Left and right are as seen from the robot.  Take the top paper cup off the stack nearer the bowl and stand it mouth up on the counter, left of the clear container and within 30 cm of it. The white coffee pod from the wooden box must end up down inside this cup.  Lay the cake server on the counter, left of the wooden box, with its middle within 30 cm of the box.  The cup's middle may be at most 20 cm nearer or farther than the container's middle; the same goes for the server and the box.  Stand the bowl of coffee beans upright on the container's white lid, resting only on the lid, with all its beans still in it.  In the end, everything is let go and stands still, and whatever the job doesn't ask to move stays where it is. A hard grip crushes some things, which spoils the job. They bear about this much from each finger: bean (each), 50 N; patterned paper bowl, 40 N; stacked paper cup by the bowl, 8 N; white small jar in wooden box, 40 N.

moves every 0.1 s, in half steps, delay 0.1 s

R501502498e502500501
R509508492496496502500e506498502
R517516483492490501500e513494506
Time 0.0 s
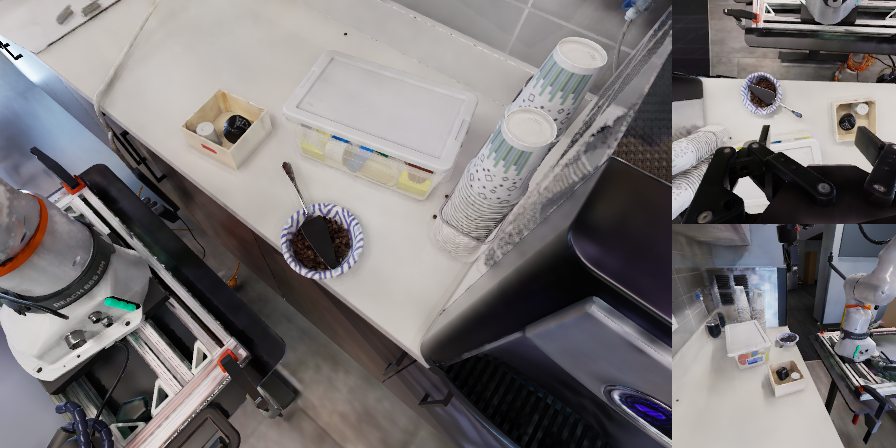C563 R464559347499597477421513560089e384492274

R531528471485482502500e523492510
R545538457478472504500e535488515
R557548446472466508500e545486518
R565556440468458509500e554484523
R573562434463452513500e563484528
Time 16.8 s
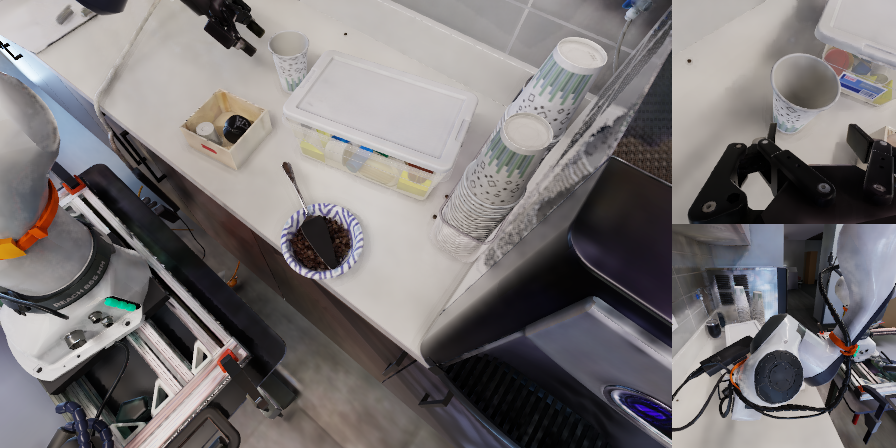C563 R457636425570570486495485401072e381513350

R419460411499434581479
R419458416501434581488
R417460422502436576500
R414462431505438573500
R426474448506454551500
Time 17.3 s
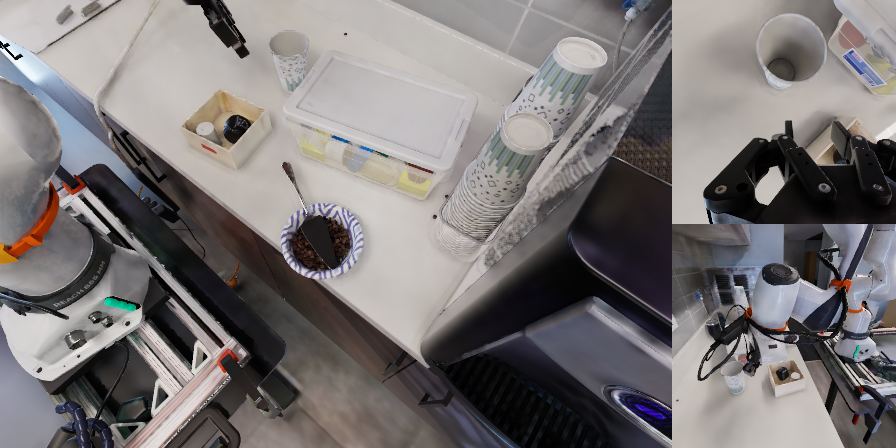C563 R450629414535594501533488406046e402494329

R441486464508468531500
R452498476507478517500
R458508482505482512500
R465510485505486510500
R469510487505486507500
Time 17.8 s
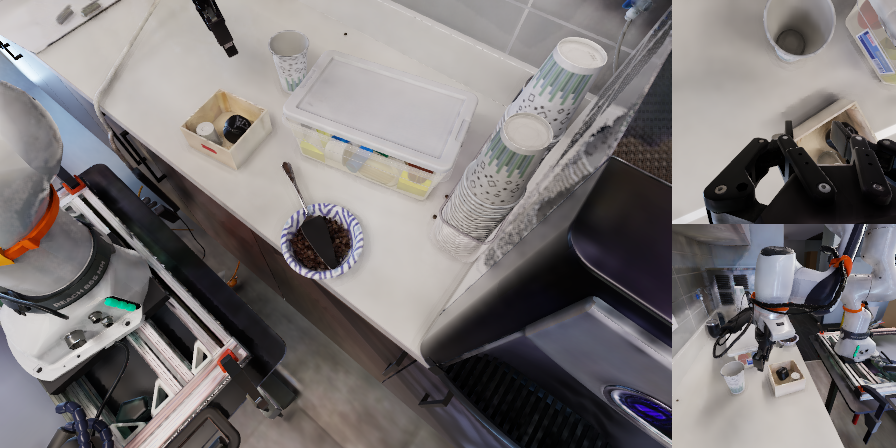C563 R445626410520598506545496411046e409490318

R476506487503490505500
R484502488502494504500
R492498493
R497496497
hold
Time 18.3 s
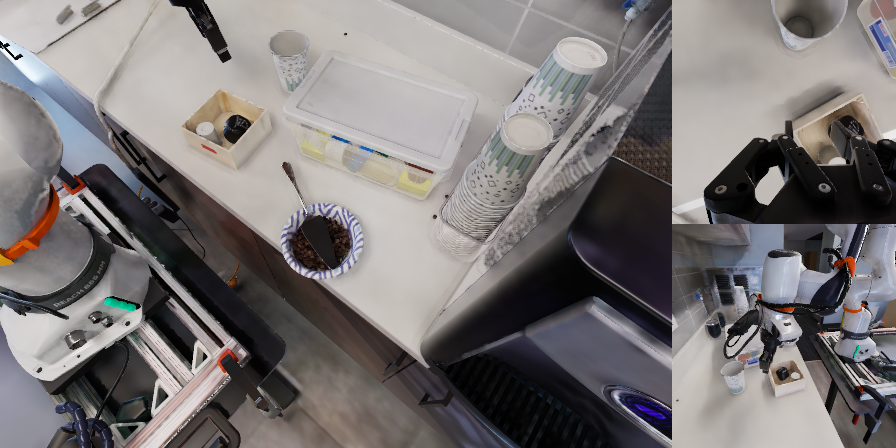C563 R442627408517598508550499413046e410489316

R504500501
R504502501
R506502500
R506502500
R506502500
R504502501
R504502501
R504502501
R504502501
R504502501
R504502501
R504502501
R503500503
R502498504
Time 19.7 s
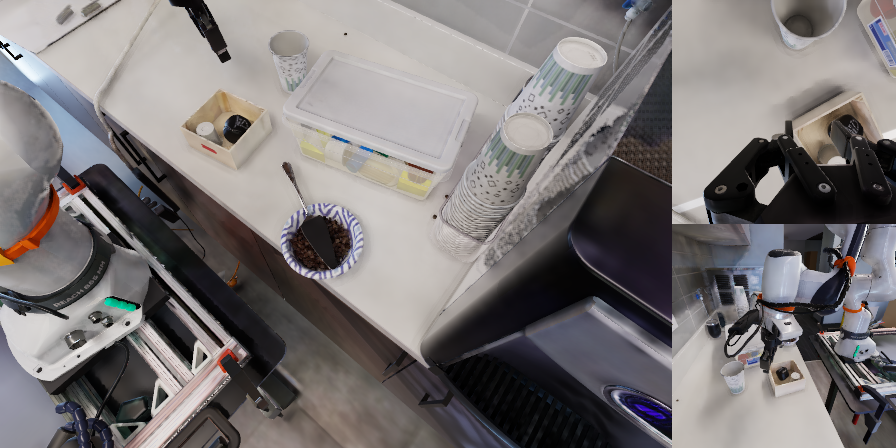C563 R442627408517598508550499413046e410489315

R502498504
hold
hold
hold
hold
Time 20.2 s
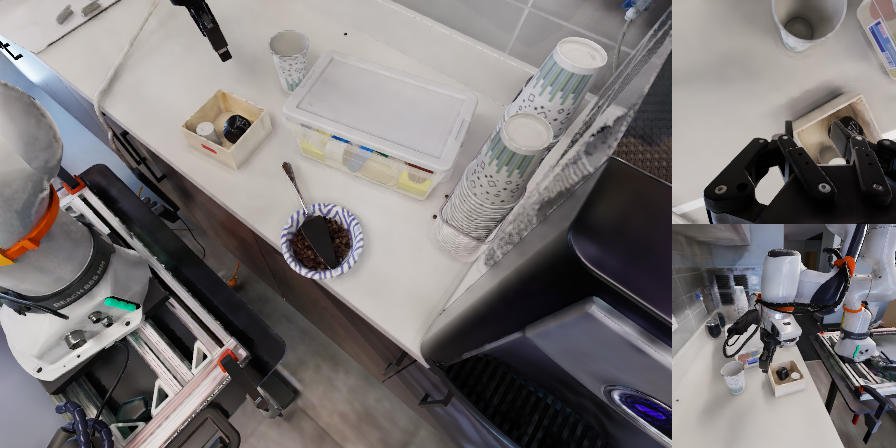C563 R442627408517598508550499413046e410489316

hold
R495504496499498502500e501500498
R490512484497492503500e501500498
R481526467495484506500e501500496
R468540446492474512500e501498493
R457552428491466516500e504498490
R450558417491462519500e502498489
R450558411493460520500e502496486
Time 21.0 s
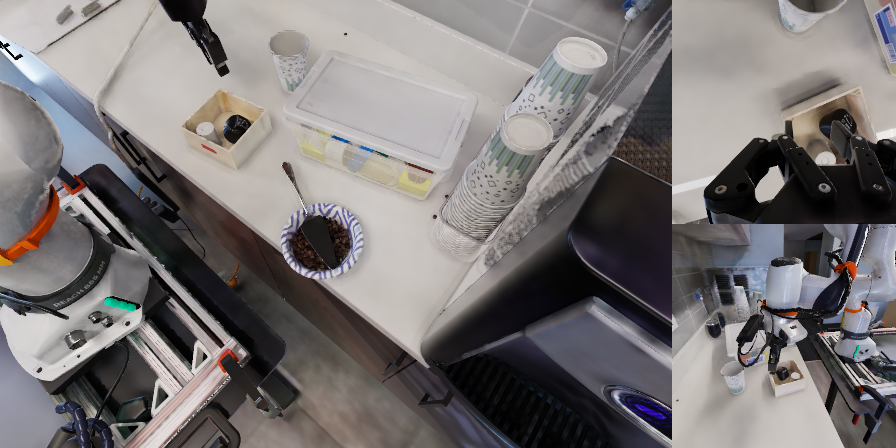C563 R439632401513599504560495420046e410489316

R453554408494460519500e499496483
R458548411497462519500e497496482
R463540418500466516500e496496480
R470528431501472514500e496496480
R480516450502480510500e496494480
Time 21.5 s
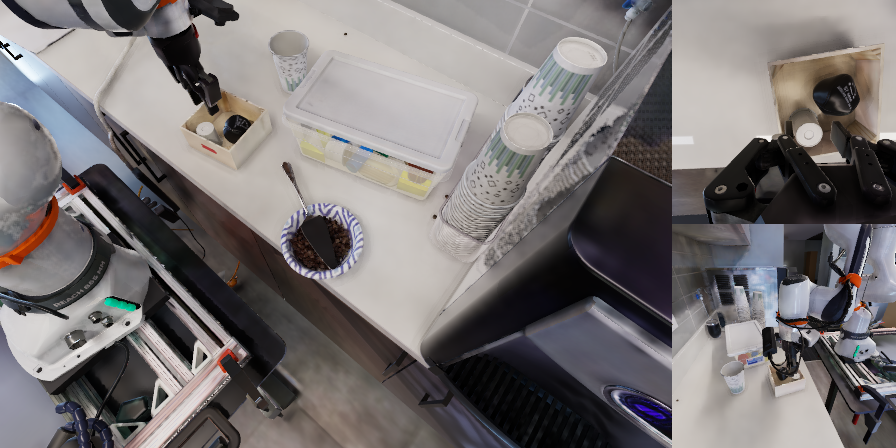C563 R432643385503600498578496437046e410489316

R487504473505488507500e496496480
R492496485507494504500
R494494492507498504500
R494492492506498502500
R494492492506500502500
